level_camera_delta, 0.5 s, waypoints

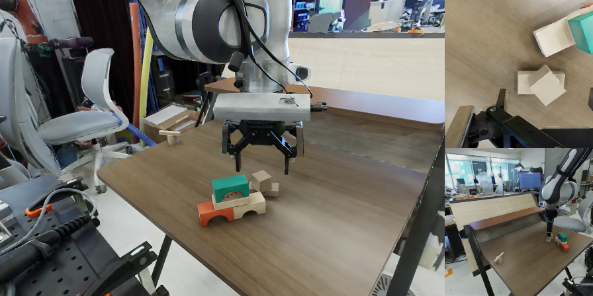R 54 284 443, -2 100 0, -97 -1 23, 89. Camera 334, -4 45 89, 100 9 0

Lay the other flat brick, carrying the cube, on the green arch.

R508501505500500498500
